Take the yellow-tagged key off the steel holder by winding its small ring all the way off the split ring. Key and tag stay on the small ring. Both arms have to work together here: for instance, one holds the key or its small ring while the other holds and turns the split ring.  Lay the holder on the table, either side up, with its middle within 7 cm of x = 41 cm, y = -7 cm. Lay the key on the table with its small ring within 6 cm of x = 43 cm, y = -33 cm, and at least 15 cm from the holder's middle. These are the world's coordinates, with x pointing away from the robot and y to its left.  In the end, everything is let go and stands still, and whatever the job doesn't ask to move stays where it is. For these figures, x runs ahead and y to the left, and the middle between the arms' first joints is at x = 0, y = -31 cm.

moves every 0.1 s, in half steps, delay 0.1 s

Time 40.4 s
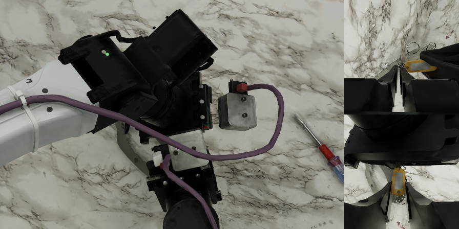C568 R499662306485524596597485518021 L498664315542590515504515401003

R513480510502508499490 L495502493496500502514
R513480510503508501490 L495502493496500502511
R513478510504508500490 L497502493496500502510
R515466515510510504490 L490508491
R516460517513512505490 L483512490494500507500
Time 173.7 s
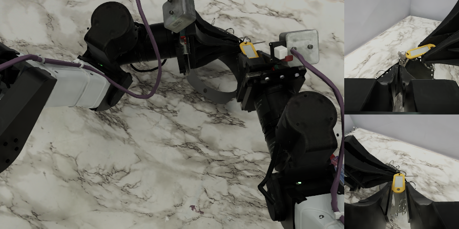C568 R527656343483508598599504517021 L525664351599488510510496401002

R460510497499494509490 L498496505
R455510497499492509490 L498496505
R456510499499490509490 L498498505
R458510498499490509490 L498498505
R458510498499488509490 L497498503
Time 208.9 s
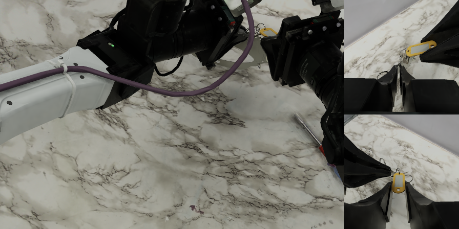C568 R534648345466531589594508533021 L527654350586528543545502410002

R454496484504490488490 L495514504
R454498482504490490490 L495514504
R454498482503488492490 L495514504
R456498484503488497490 L496514502
R459496485502486499490 L497512503
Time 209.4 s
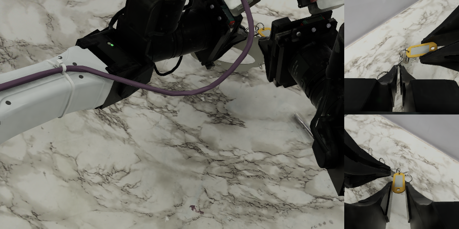C568 R533648345470532590595501532021 L527655350586529543545502411002

R459494485501486502490 L497510503
R459494485501486502490 L497510503
R459494485501488502490 L497510503
R462494486502488504490 L499510503
R462494486502488504490 L497508503
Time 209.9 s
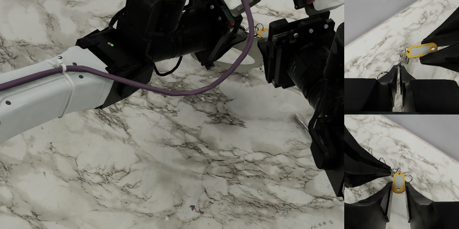C568 R532648345470532590595500532021 L526655350585529543545502411002

R462494486502488504490 L499508503
R462492488500488504490 L499508503
R464492487500488504490 L499508503
R464492487500488504490 L499508503
R462492488500488504490 L499508503
R464494487500488504490 L499508503
R464492487500488504490 L499508503
R464492487500488504490 L499508503
R464492487500488504490 L499508503
R464492487500488504490 L499508503
R464492487500488504490 L499508503
R464492487500488504490 L499508503
R473496487501490517490 L499508503
R484498487500492530490 L499508503
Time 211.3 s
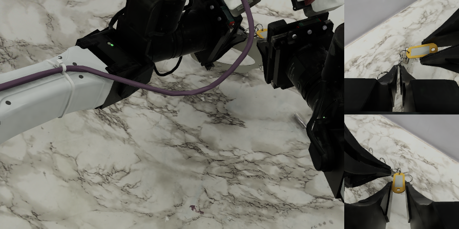C568 R532648344470532590595499532021 L526655350585529543545501411002

R488502488501492543490 L499508503
R495504489502492551490 L500506504
R492502490502492540490 L498506505
R492504492502494542490 L499506507
R495508493501494545490 L497504508
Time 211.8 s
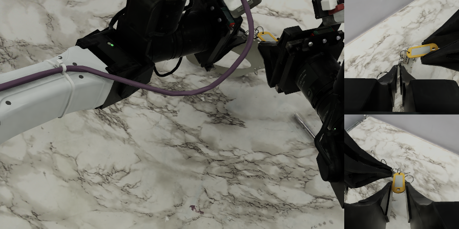C568 R533649343466523591593518531021 L527655349586530541543501410002

R495508493501494539490 L498504510
R493510494502494542490 L496504510
R494514496504496546490 L495504513503494501499
R494518496506498552490 L493504514503494501499
R493520499505500554490 L492506516503492501499
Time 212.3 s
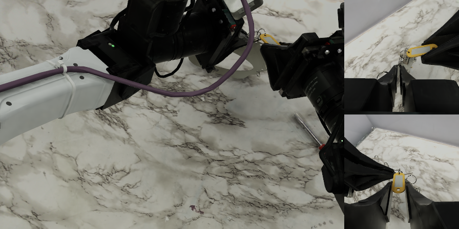C568 R535649342465515593589536528021 L528655348587530540542500409002

R490518502505496543490 L491506519503492501499
R487516501504494531490 L491506519503492501499
R487516501503492518490 L489506520503492501499
R487516501503490512490 L491506519503492501499
R487516501504490509490 L491504519503492501499
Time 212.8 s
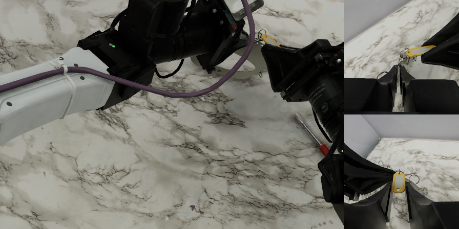C568 R535650342466509594584548525021 L528655348587530540541500409002

R487516501504490509490 L491506519503492501499
R487516501504490509490 L489506520503492501499
R487516501504490509490 L491506519503492501499
R487516501504490509490 L489506520503492501499
R488516503504490509490 L489504520503492501499
R488516503504490509490 L489506520503492501499
R487516501504490509490 L491506519503492501499
R488516503505490507490 L491506519503492501499
R487514505505490507490 L489504520503492501499
R487512510505490507490 L489506520503492501499
R485510515505490507490 L491506519503492501499
R484508520505490507490 L491506519503492501499
R484508520505490507490 L489506520503492501499
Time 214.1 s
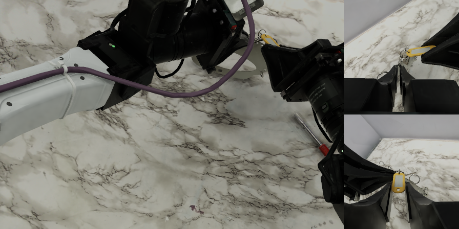C568 R535650342466509594584549525021 L527655348587530540542500409002

R485508515503490507490 L490506517503492501499
R486508512503490507490 L492506516503492501499
R486508512503490507490 L494506516503492501499
R486508512503490507490 L494506516503492501499
R487508510502492506490 L495506513503494501499
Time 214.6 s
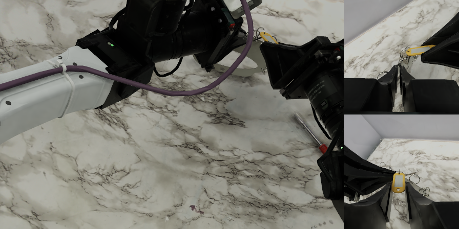C568 R534650344464508593582550527021 L526655350586530542544501410002

R491508504502494506490 L497506508
R493506499 L502504504
R495506498 L503504501
R497506497 L503504501
R497506497 L503504501
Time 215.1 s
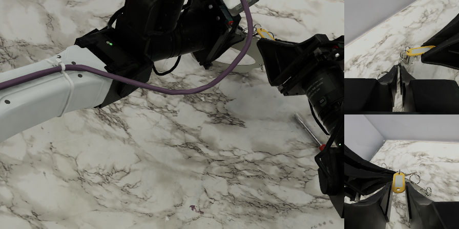C568 R534650345463506593581551529021 L526655351585530543545502411002

R497506497 L503504501
R497506497 L503504501
R497504497
R497504497
R497504497
R497504499
R499504498
R499504498
R497504499
R499504498
R499504498
R499504498
R499500498498498494490
R499496498495496489490
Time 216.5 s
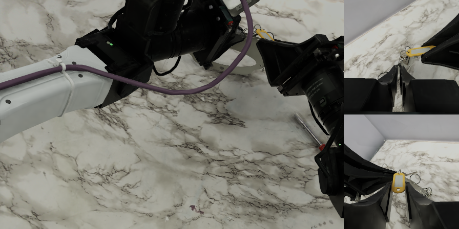C568 R533650344463506593581551529021 L526656351585530543545501411002

R501492502493494483490
R502486506492492480490
R503480507492492480490 L502496499
R504476509493492479490 L504494498
R505476511493494479490 L505496496
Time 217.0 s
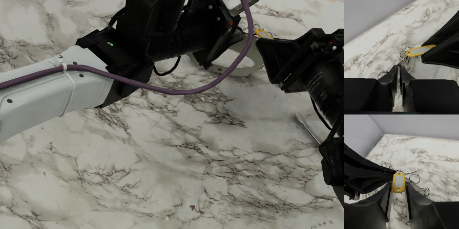C568 R533650346459513590583546531021 L526656352584530545546502411002

R506476510493494477490 L504498494
R506478510495496478490 L505500491
R505482511497498482490 L504504490
R506486508498500486490 L504506488
R506486508500500489490 L504506488
